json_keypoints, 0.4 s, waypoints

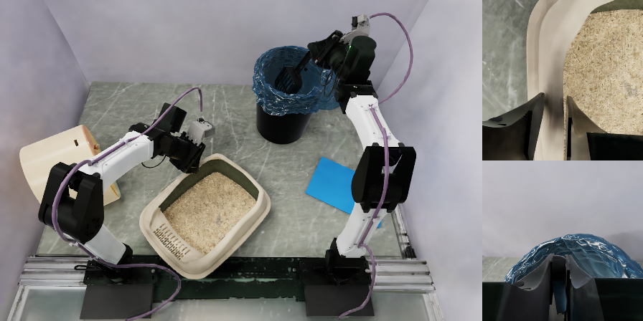R 579 -241 347, 95 30 -4, 25 -85 -47, 11. L 296 114 113, 24 -50 -83, -73 -66 18, 21. Camera -182 -1 965, 51 -3 -86, -1 -100 3
{"right": {"points": [464.4, -276.9, 351.8, 575.0, -227.9, 354.8, 582.7, -254.3, 340.1]}, "left": {"points": [267.4, 174.3, 212.7, 280.9, 100.8, 116.6, 311.2, 127.9, 109.0]}}

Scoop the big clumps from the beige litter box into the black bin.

{"right": {"points": [453.6, -261.0, 379.5, 564.9, -215.2, 383.4, 570.7, -233.1, 376.4]}, "left": {"points": [266.1, 176.9, 206.4, 281.5, 108.4, 107.8, 305.0, 129.5, 102.1]}}
